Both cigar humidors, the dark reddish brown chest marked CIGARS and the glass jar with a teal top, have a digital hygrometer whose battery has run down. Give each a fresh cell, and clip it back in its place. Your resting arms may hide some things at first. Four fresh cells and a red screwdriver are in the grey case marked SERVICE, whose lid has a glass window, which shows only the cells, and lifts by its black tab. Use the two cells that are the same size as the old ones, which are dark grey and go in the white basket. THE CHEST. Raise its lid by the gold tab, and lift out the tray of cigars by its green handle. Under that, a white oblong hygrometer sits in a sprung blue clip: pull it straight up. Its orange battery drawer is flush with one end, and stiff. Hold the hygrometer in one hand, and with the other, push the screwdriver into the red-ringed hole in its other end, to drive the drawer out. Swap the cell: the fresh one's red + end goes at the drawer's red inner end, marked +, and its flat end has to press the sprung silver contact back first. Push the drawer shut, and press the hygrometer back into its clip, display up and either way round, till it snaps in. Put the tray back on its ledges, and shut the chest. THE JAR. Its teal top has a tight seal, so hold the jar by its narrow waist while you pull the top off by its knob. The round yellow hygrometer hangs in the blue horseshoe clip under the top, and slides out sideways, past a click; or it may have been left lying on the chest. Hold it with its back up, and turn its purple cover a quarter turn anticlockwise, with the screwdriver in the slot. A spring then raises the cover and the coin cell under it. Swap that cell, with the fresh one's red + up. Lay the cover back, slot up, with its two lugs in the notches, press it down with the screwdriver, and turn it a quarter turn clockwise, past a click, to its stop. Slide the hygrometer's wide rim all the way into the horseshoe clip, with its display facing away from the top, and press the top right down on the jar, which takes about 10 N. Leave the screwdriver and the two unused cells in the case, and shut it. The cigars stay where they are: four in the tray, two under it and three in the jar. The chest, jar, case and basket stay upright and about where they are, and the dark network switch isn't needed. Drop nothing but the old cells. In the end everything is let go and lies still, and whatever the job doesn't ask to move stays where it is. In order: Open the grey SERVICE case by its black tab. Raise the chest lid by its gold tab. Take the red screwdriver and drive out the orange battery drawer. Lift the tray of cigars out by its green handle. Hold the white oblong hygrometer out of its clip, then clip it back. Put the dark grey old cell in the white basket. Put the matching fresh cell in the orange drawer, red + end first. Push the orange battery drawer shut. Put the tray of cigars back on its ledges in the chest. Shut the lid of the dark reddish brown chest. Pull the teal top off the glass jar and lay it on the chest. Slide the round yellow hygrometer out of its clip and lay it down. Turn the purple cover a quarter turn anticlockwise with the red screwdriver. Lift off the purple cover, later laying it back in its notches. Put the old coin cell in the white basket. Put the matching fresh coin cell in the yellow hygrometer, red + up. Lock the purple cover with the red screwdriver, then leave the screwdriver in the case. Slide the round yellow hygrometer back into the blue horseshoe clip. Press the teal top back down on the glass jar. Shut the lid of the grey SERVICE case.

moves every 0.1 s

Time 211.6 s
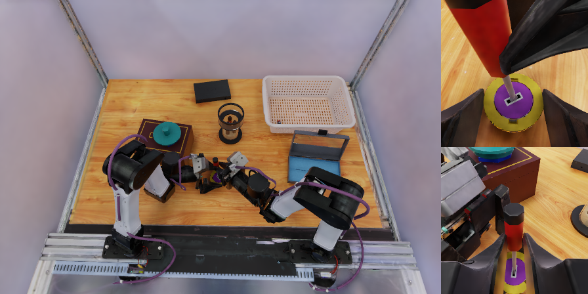C559 R491713361429503570570501571017 L496736358598517514514501401065

R503517491496472496490 L498511493493501503490
R503516490496472496490 L498510493493501503490
R504515490496472496490 L497511494493500503490
R503514491496473496490 L497511494493500503490
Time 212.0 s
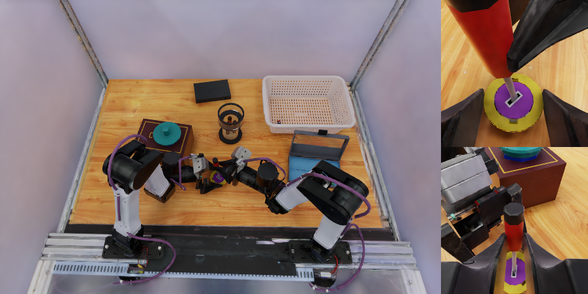C559 R491713360412503547547503588017 L496736358598517514514501401065

R502513492496473497490 L497511494493500503490
R502512493496473497490 L497511494493500503490
R501511492497472497490 L497510494493500503490
R501510493497472498490 L497511494493500503490
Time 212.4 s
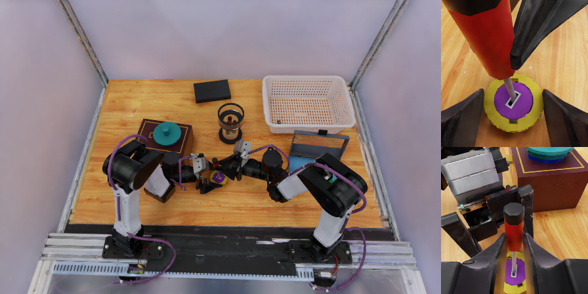C559 R490713360403503524524505597017 L496736358598517514514501401065

R502509493498472498490 L497511494493500503490
R502508493498473499490 L497511494493500503490
R503507493498473499490 L497511494493500503490
R503506494499474499490 L497511494493500503490
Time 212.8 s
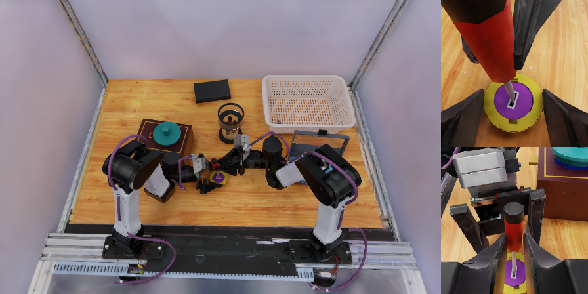C559 R490713360400502499499506600017 L496736358598517514514501401065

R503505494499473499490 L497511494493500503490
R504505494500474499490 L497511494493500503490
R504504495500474500490 L497511494493500503490
R505504496501481500490 L497510494493500503490
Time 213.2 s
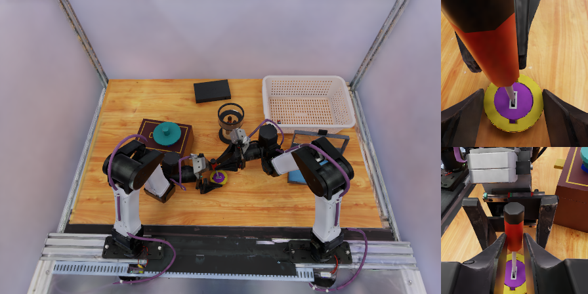C559 R489713359404502474474507596017 L496736358598517514514501401065

R505504497501489500490 L497511494493500503490
R505501498502499501490 L497511494493500503490
R505499500502506501490 L497511494493500503490
R505497501502510501490 L497511494493500503490
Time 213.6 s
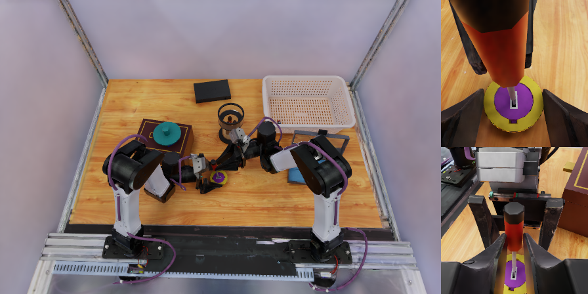C559 R489713358405501469469505595017 L496736358598517514514501401065

R505495501502514501490 L497511494493500503490
R504495503501512500490 L497511494493500503490
R504496504500510500490 L497510494493500503490
R502496503500506500490 L497510494493500503490
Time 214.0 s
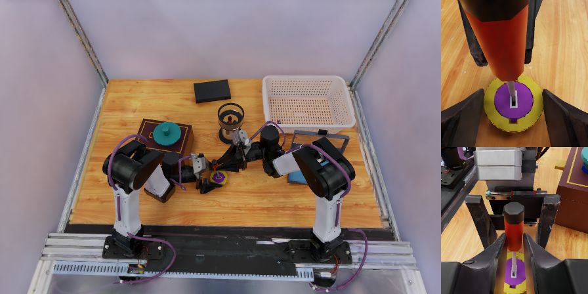C559 R490713358403502476477504597017 L496736358598517514514501401065

R502496502500505500490 L497511494493500503490
R502496502501504501490 L497511494493500503490
R502496502501504501490 L497511494493500503490
R502496501501504501490 L497511494493500503490
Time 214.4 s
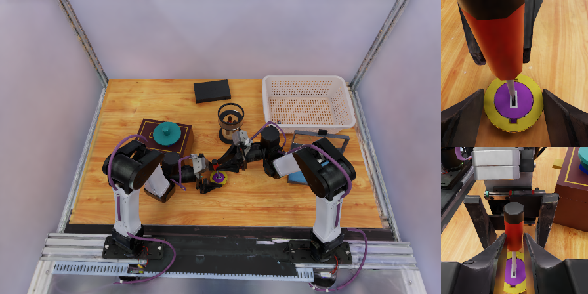C559 R490713358402502478478504598017 L496736358598517514514501401065

R502496501 L497511494493500503490
R501496501 L497511494493500503490
R501496501 L497511494493500503490
R501497500 L497511494493500503490
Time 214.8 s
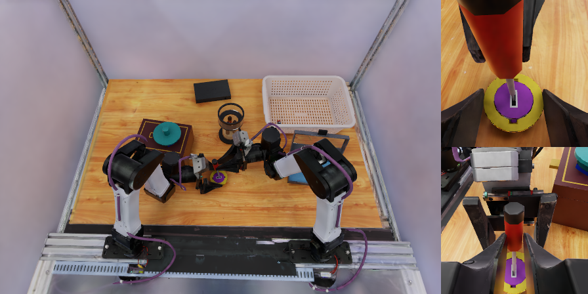C559 R490712359402502481481504598017 L496736358598517514514501401065

R501497500 L497511494493500503490
R500498499 L497510494493500503490
L497510494494500503490
L497510494494500503490
L497510494494500503490
R500498500 L497510494493500503490
R500496500 L497510494493500503490
R500495501 L497510494493500503490
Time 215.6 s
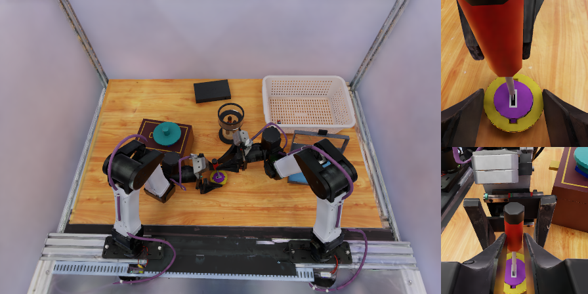C559 R490712359402501481481504598017 L496736358598517514514501401065

R500494501 L497510494493500503490
R499494501 L497510494494500503490
R499495502500501499490 L497510494494500503490
R499493502 L497510494494500503490
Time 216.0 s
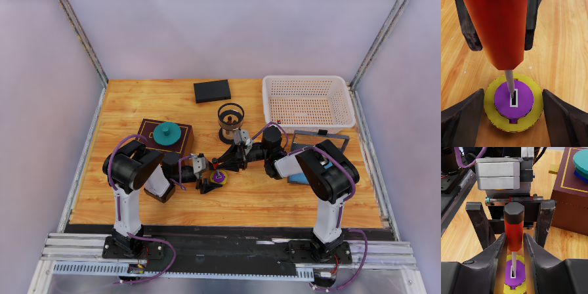C559 R491710358402501481481503598017 L496736358598517514514501401065

R499492502 L497510494493500503490
R499488503 L497510494493500503490
R498485504 L497511494493500503490
R498480504 L497510494493500503490
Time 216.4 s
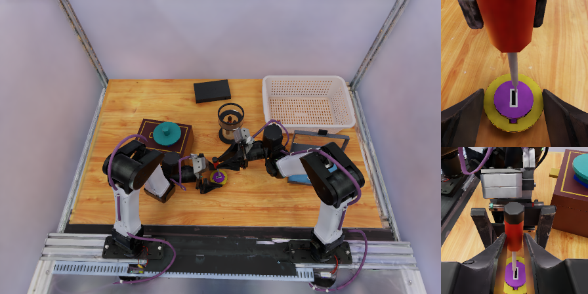C559 R491707358402501481481504598017 L496736358598517514514501401065

R497475505 L497510494494500503490
R502479505496505495490 L498507496495500502490
R507485504492510490490 L498504497497500502490
R512493503488514485490 L499501499498500501490
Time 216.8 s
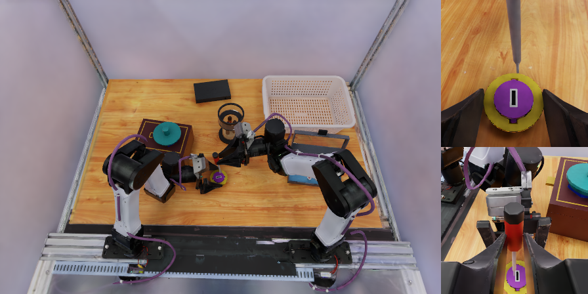C559 R492698358401504485485506599017 L496736358598517514514501401065

R515498503486516482490 L500498500500500500490
R519507503484517479490 L499499500500500500520
R521513503483518478490 L499499500499500500520
R524517501482518477490 L499500500499500500519
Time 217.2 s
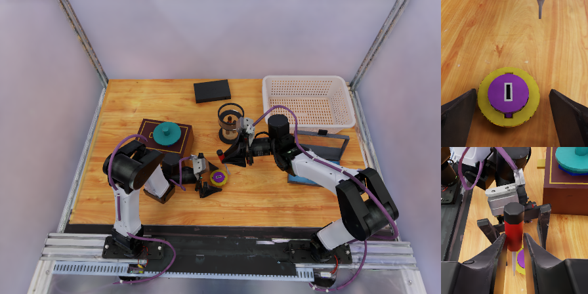C559 R497696357402518499502518598017 L495739356597520513514496401083

R526518500482518478490 L502492504503500498500
R528518499483518478490 L501479508506500497500
R530517498484517478490 L497470508507500496500
R532518497484517478490 L495465507506499498500
